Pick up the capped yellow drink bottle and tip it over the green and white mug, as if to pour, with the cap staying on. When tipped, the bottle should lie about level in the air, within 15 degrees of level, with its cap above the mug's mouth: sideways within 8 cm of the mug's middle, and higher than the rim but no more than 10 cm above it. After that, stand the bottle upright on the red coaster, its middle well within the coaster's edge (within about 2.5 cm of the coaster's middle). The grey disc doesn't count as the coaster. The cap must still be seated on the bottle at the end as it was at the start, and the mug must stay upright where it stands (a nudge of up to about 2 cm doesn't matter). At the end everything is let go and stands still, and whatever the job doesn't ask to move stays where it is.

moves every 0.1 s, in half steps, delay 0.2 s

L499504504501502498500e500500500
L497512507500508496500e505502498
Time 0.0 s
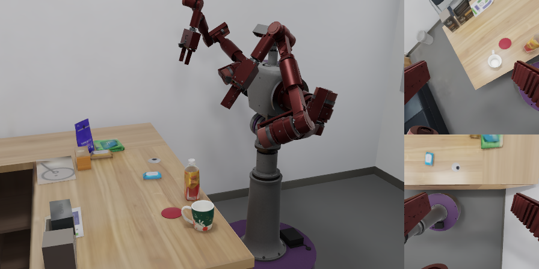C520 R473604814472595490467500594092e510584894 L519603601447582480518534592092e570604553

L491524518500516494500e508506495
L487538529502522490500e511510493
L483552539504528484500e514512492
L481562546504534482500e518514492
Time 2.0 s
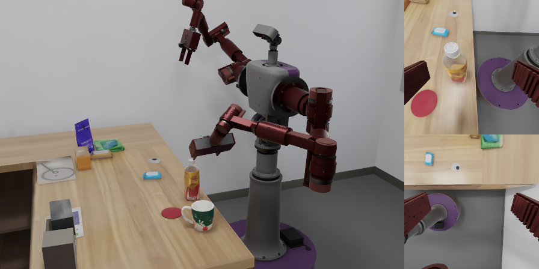C520 R473604814472595490467500594092e510583894 L501674654478561576595495532092e592624545

L483546489511488511500e524512498
L486540486508488507500e520508499
L490532486506490507500e516506497
L493522489502492505500e513504499
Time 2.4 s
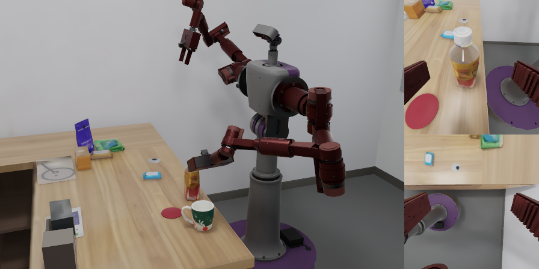C520 R473604814472595490467500594092e510583894 L496685652467552578592499540092e597627545

L496510492e506502500
Le503500499
L500494500
L500494500
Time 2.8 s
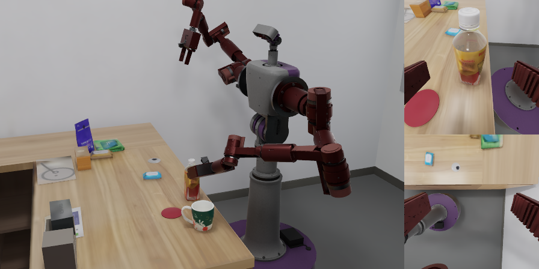C520 R473604814472595490467500594092e510583894 L496689651463551578590500543092e596628545

L500494500
L500492500
L500492500
L500496500
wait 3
L486514520e473506503
L457544569e413514517
L447564608e373516532
L464550596e396512532
L488520545e456506516
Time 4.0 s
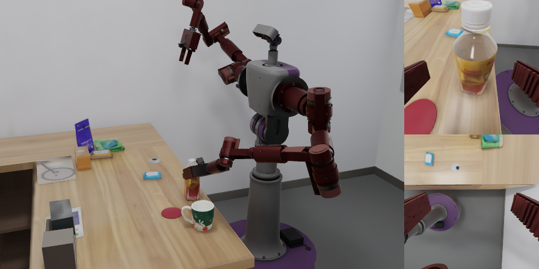C520 R473604814472595490467500594092e510583894 L488696663462551578590500544092e587630547

L499504508
hold
hold
hold
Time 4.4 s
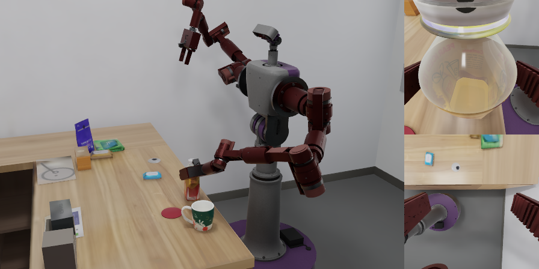C520 R473604814472595490467500594092e510583894 L487699669463551578590500543092e577631550

L500500500502500501460
L500500500502500501460
L500500500500500500479
L500500500500500500486
L500500500500500500486
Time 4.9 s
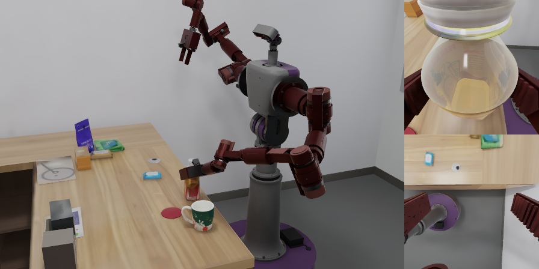C520 R473604814472595490467500594092e510583894 L486699669463550578590500543063e578632550

L500500500500500500486
L500490500
L500478500
L500454500
L498432499
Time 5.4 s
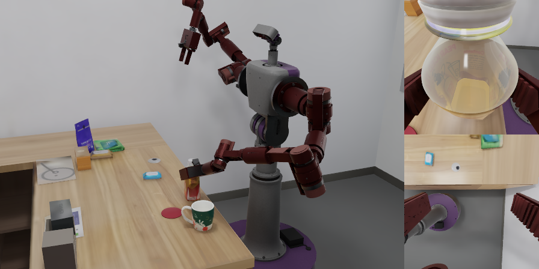C520 R473604814472595490467500594092e510583894 L487698669463551578590499543063e578630550

L496424499
L498424499
L498456499
L498488499e504502500
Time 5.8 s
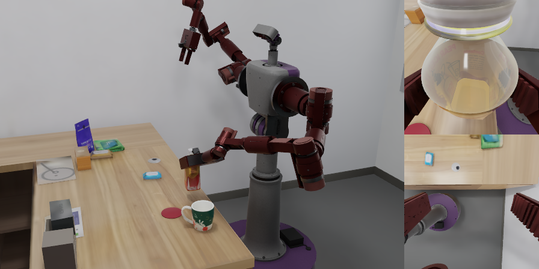C520 R473604814472595490467500594092e510583894 L487683669463551578590499543063e579624549

hold
hold
hold
hold
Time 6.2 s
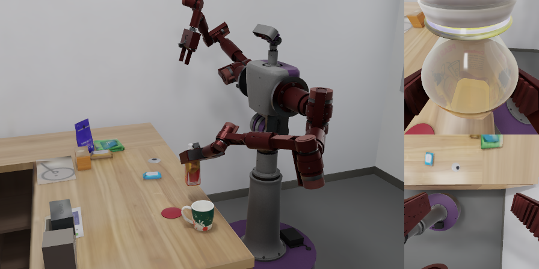C520 R473604814472595490467500594092e510583894 L487681669463551578590500543063e579622549

L499498497e503502499
L495500490497502507490e507502498
L492502480493504514490e512502496
L490504471489504517490e519504494
L488506464485506524490e524506492
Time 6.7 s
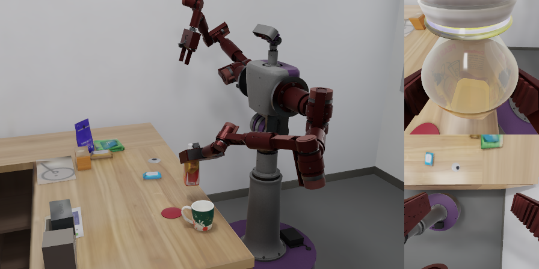C520 R473604814472595490467500594092e510583894 L486681668462550578591504542063e580622548

L487508455483508528490e531506492
L485506448480508531490e535506492
L486508441477510534490e540508491
L486510433473512537490e541508492
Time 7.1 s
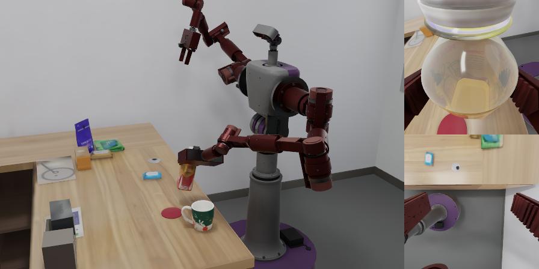C520 R473604814472595490467500594092e510583894 L483683657455552573589530534063e587623547

L488510429472510536490e544506491
L489510426467510537490e545506493
L492512424465512536490e547506494
L493512423463514535490e546506496
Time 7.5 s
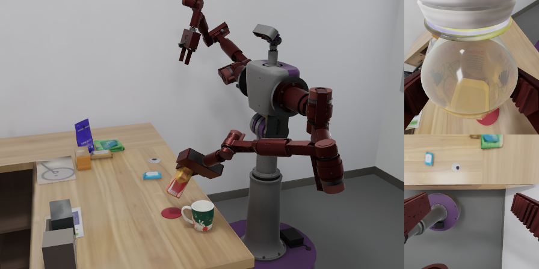C520 R473604814472595490467500594092e510583894 L480685642446553566578561514063e596625545

L497512422461514535490e548506497
L500510421462512533490e548504497
L503510424464512529490e546502498
L504510427462512527490e542502501
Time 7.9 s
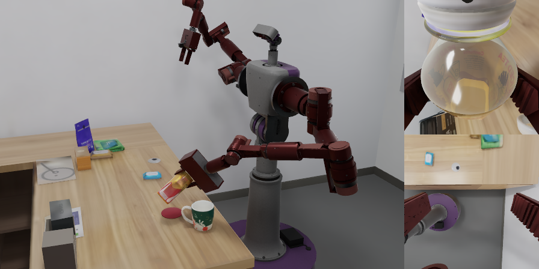C520 R473604814472595490467500594092e510583894 L479687626439555557558580485063e606626544

L506510432465512525490e540502502
L506508438466512522490e536500501
L506506445470508517490e532500501
L507506452475508514490e527500502
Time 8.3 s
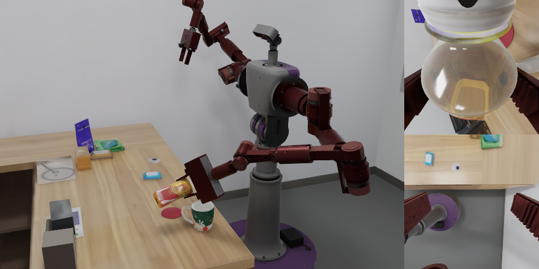C520 R473604814472595490467500594092e510583894 L480689613433557549541582460063e614626544

L508504462479508511490e523500502
L506502472485504507490e516500502
L502502484492502504490e508500501
L500502494e502500501
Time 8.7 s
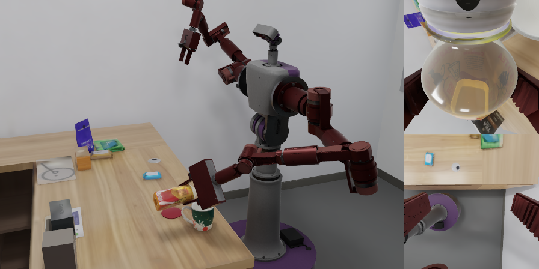C520 R473604814472595490467500594092e510583894 L481690603430558542530577443063e619626544

hold
hold
hold
hold
